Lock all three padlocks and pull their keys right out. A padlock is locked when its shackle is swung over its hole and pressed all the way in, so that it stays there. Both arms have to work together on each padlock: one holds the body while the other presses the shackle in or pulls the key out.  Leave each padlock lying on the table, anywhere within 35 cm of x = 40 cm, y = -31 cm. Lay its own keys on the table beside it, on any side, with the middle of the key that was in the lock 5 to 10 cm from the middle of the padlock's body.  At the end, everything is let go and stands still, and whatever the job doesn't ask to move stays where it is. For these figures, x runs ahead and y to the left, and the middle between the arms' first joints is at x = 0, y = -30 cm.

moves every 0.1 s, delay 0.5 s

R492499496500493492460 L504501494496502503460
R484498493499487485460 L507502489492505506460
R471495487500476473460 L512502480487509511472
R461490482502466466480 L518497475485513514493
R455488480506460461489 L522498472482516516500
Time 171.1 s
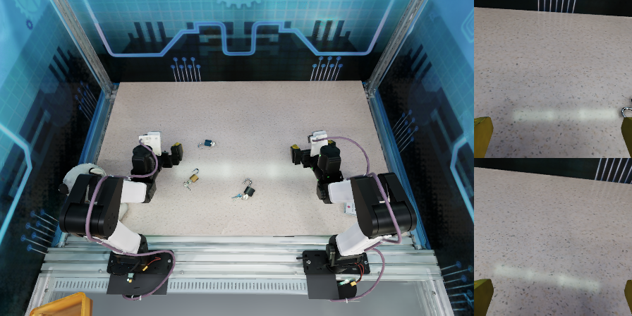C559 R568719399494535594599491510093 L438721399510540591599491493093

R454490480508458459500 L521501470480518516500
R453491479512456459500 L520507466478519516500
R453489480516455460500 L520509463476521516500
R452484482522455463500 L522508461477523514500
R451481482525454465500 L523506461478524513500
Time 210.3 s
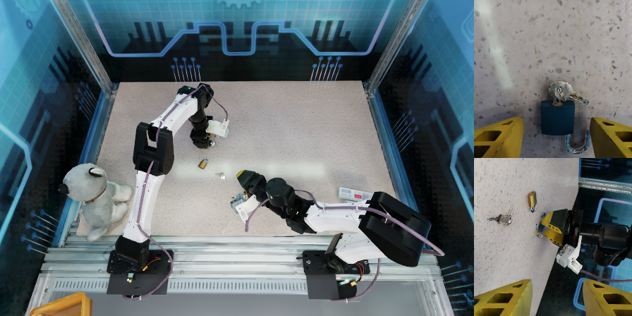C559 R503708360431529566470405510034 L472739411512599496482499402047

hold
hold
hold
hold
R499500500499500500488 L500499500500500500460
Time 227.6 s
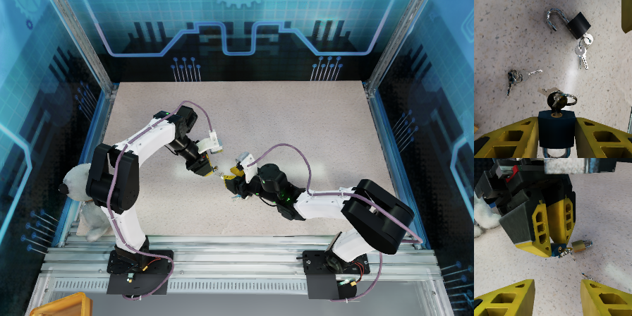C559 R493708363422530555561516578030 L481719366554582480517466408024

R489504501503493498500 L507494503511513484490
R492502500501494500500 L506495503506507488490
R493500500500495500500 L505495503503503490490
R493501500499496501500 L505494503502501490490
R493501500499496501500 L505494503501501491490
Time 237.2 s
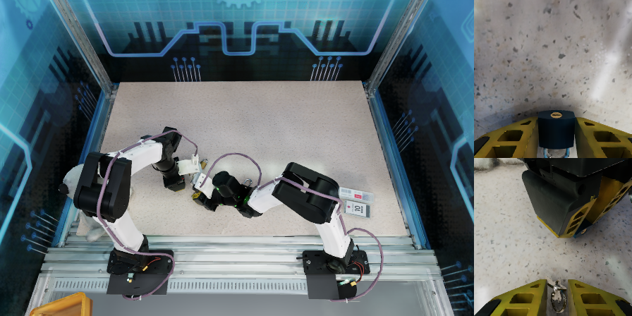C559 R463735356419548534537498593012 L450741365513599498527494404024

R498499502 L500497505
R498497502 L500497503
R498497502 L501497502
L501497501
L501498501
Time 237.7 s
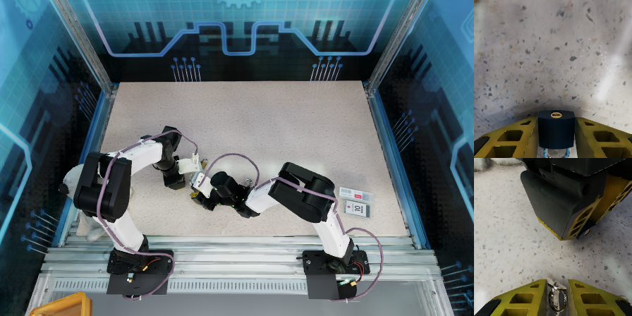C559 R462736357419547535539498592012 L450741367513599501528497404024

L501498501
L501497501
L501498501
L501498501
L501498501
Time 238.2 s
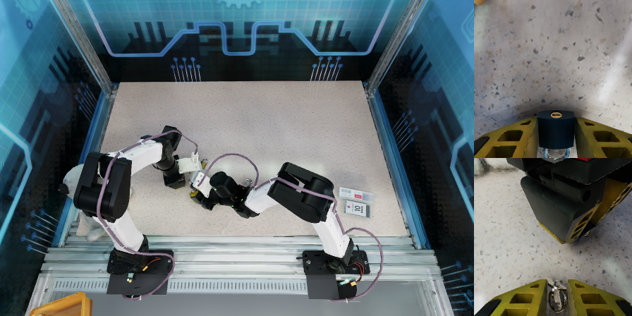C559 R461735358419546537541498591012 L449741368512599502529499404024

L501498500
hold
hold
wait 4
R500501499500500500523 L500500500499500500531
R500501499500500500523 L500500500499500500531
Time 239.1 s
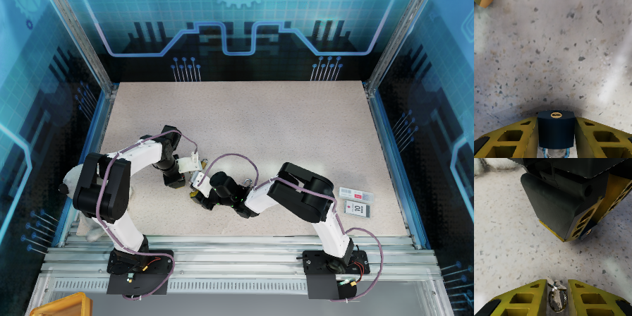C559 R461735358420546537541498591012 L449740368512599503529500404024

R500500499500500500519 L500500500499500500526
R500500499
hold
hold
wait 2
L500501498
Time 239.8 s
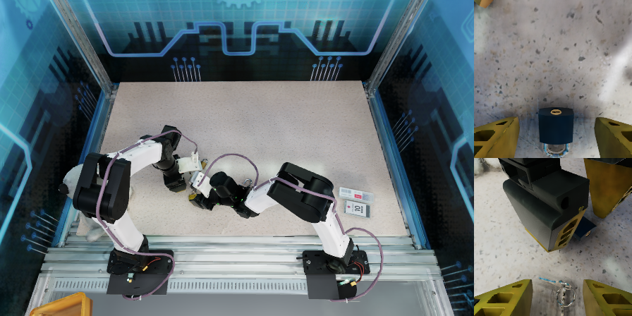C559 R461735358420546537541498591034 L449740368512599503529500404054

R510488496 L498490499
R519477492 L497478500
R538462492505499498500 L504464499500497499500
R552448495511498496500 L511454495501494499500
R563448506521495492500 L528460486502487497500
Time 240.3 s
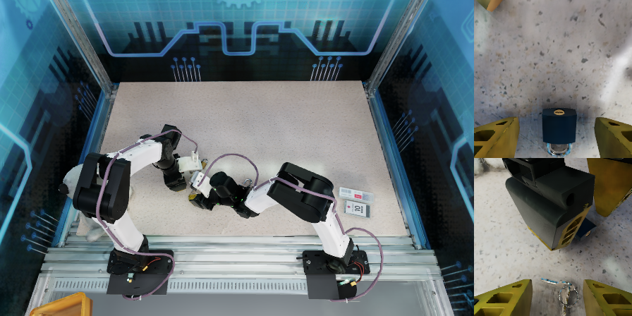C559 R461735358420546537541498591034 L450740369512599504529500404054

R572461518528494486500 L544470480502482496500
R578480523532493479500 L554485474502478495500
R578490521534491475500 L554494476502474495500
R576492519536489473500 L552499480503471495500
R574491519537488472500 L551502483504470494500
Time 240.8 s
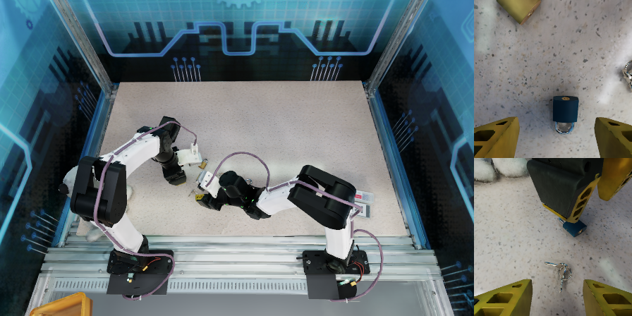C559 R470724356419543539540493591034 L452729371513599507532502405054

R572491518538487470500 L553504488506469492500
R570492518537486469500 L555505491508469491500
R569493516536486467500 L557507494508469491500
R568493515536486467500 L558510496507470490500
R565493514535486466500 L560512501507470490500
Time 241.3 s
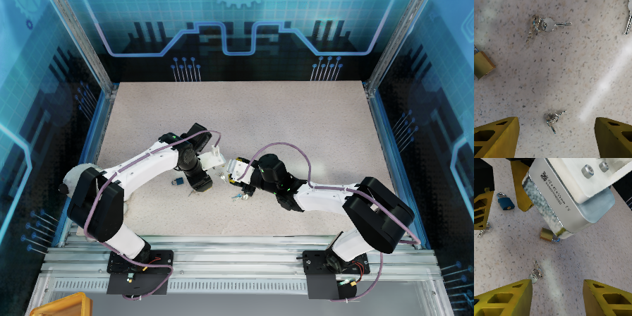C559 R500710370426538556534449579034 L475723360517598510550500413054

R563493513534486466500 L564509506509470487500
R550495508528486470500 L552511516509477488500
R536494504523486475500 L537515524508483491500
R515495497515487483500 L520511524507489494500
R503496494509490490500 L514505521507493495500
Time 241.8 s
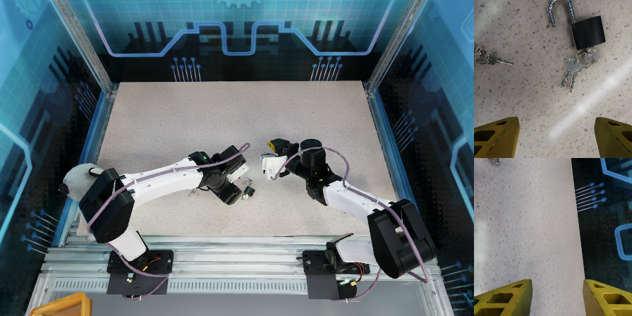C559 R527703383436533569509413549034 L494725350518597518570500428054

R496497494504492495500 L510499517507495495500
R497498495501494498500 L509497516506496495500
R498498495500496499500 L507498514506497496500
R499498496500496500500 L507499514505497497500
R500499496 L506499512505498497500
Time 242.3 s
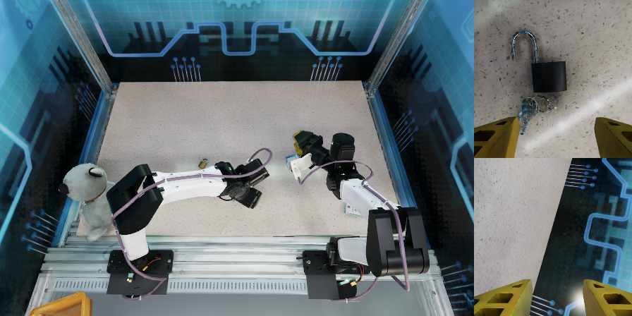C559 R550700391441529576475405517034 L510731350520595525583497445054

R500500497 L504501508503498499500
R500500498 L502501505
R500499499 L501501502
hold
R501498500
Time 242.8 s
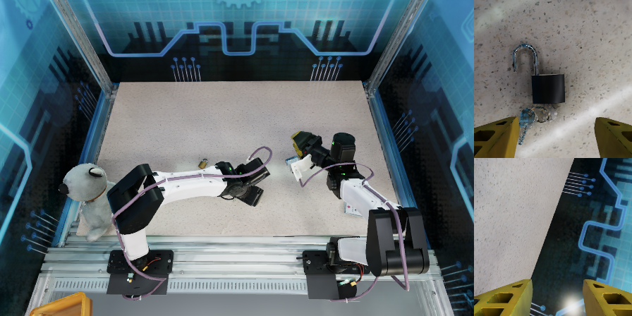C559 R549699390438529573470405511034 L512731352522593528585496447054

hold
R501498500
hold
hold
hold
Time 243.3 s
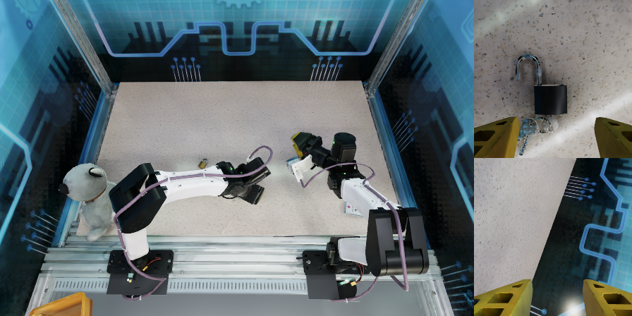C559 R548700389437530572470405512034 L513731354522592531586497448054

hold
hold
hold
hold
hold
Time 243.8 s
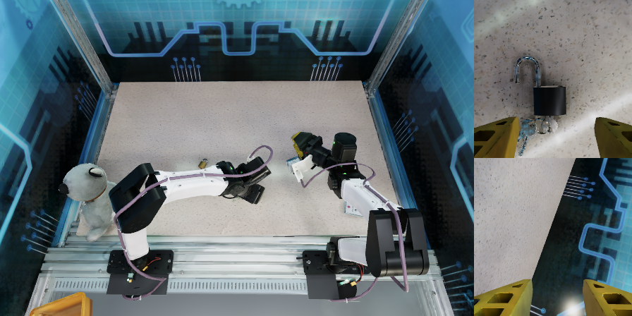C559 R548699389437529572470405512034 L513731354522592531586497448054

L499501499
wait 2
L499503502499500501500
L500505504498500503500
L500510507497499505500
L499514508496499507500
L497513504496500506500
L495513500497500505500
L494512497497501504500
L496512497498501503500
L496513497498501503500
L497510497
L497510498
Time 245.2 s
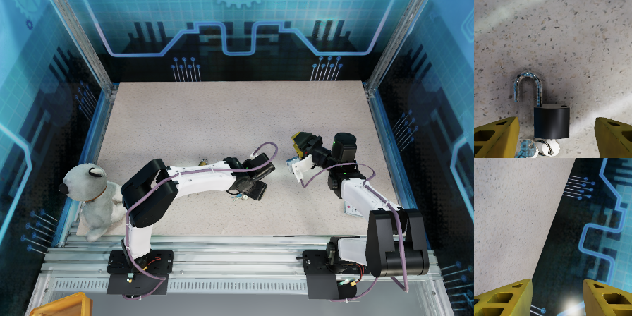C559 R549699389437529572470405512034 L515734358518594530587499451054

L498511498
L498511498
L498510498
L498508498
L497507498
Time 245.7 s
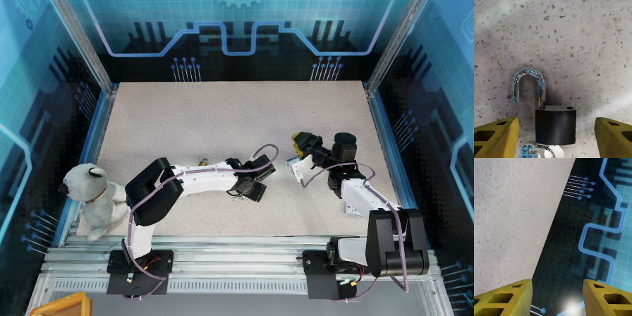C559 R549699389437529572470405512034 L514737358516595528587500451054

L497507498
L496507497
L497506497
L498503498
hold
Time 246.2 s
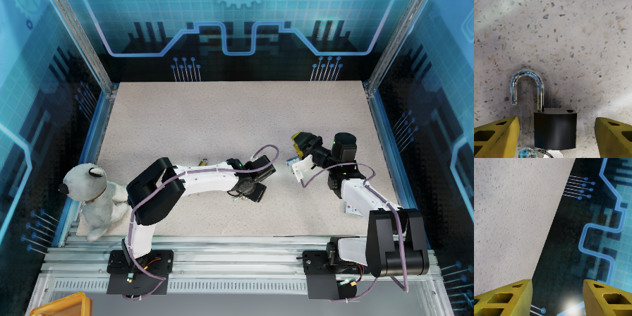C559 R549699389437529572470405512034 L514739358515595528587500451054

hold
hold
hold
R500500500500501500492 L500500499500501500460
R500500500500500500492 L500500500500501500460
